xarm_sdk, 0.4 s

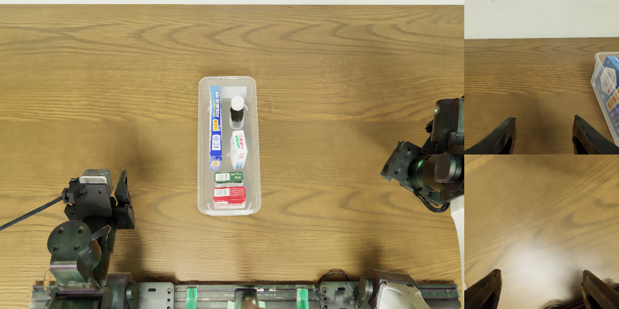R 221 -283 210, 26 -6 -97, -49 -87 -8, 59. L 217 250 212, 95 0 -33, 0 -100 0, 40. Camera 30 35 893, 32 -1 -95, 0 -100 1
right.set_servo_cartesian([221.4, -283.2, 210.4, -175.4, -14.5, -30.9])
right.set_gripper_position(532)
left.set_servo_cartesian([216.7, 249.5, 212.0, -179.4, -71.0, -0.6])
left.set_gripper_position(362)

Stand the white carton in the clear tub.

right.set_servo_cartesian([212.2, -308.0, 210.5, -178.6, -18.3, -22.7])
right.set_gripper_position(541)
left.set_servo_cartesian([216.7, 249.5, 212.1, -179.3, -71.0, -0.7])
left.set_gripper_position(355)
